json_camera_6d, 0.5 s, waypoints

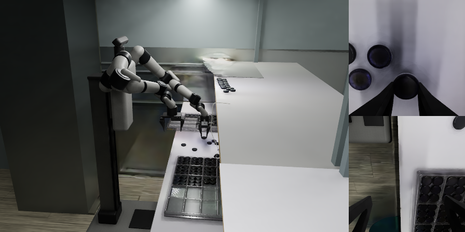R -10 75 1714, 3 94 34, 100 1 -10, 89. L 189 130 1952, -1 99 15, -100 -3 9, 28. Camera 826, 0 -94 -34
{"right": {"position": [-0.010, 0.075, 1.714], "rotation": [0.094, -0.338, 0.937, 0.995, 0.006, -0.097], "gripper": 0.089}, "left": {"position": [0.189, 0.130, 1.952], "rotation": [-0.092, 0.145, -0.985, -0.996, -0.027, 0.089], "gripper": 0.028}}

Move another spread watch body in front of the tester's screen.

{"right": {"position": [-0.010, 0.075, 1.714], "rotation": [0.094, -0.338, 0.937, 0.995, 0.006, -0.097], "gripper": 0.089}, "left": {"position": [0.207, 0.148, 1.960], "rotation": [-0.099, 0.146, -0.984, -0.995, -0.034, 0.095], "gripper": 0.009}}
